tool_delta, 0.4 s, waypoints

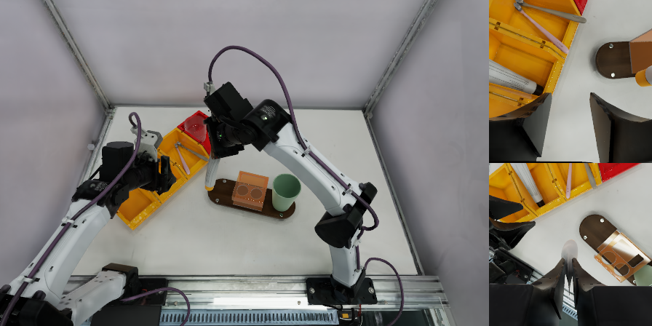R -63 574 412, -45 77 45, 86 25 44, 11. L -219 687 405, 36 62 70, 93 -16 -33, 51. Camera 862, 2 83 55, 100 -3 0

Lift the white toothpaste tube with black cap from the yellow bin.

R506544481485503489489 L501475516542489473499
